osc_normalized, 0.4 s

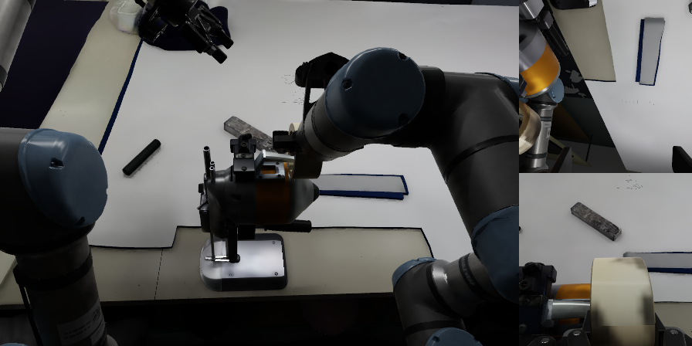R 299 -123 470, 57 -1 -82, 0 -100 0, 49. L 566 21 494, -22 -73 -64, 97 -15 -17, 87. Camera -120 -1 896, 65 -6 -76, -4 -100 5

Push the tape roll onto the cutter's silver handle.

[-0.001, 0.124, 0.000, 0.000, 0.000, 0.000, 0.79, 0.000, 0.000, 0.000, 0.000, 0.000, 0.000, -1.00]
